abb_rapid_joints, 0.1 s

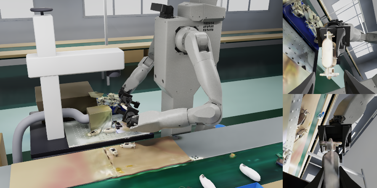R joints 4 -50 40 111 94 23 -29, 350 -33 128, 21 98 -6, -41 14 90, 21. L joints 2 42 -35 -100 61 43 59, 361 40 124, -19 -98 -3, -49 6 87, 42. Camera 898 1690 870, -33 -88 -34, -94 35 0
T_ROB_R: MoveAbsJ [4.4,-49.6,40.1,110.6,94.4,22.9,-29.5], vmax, fine, tool0;
T_ROB_R: g_MoveTo 20.6;
T_ROB_L: MoveAbsJ [1.8,41.9,-34.9,-99.7,61.0,42.6,58.6], vmax, fine, tool0;
T_ROB_L: g_MoveTo 42.0;

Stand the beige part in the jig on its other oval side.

T_ROB_R: g_MoveTo 15.8;
T_ROB_L: MoveAbsJ [2.4,42.0,-35.0,-99.5,61.0,42.2,58.4], vmax, fine, tool0;
T_ROB_L: g_MoveTo 42.9;
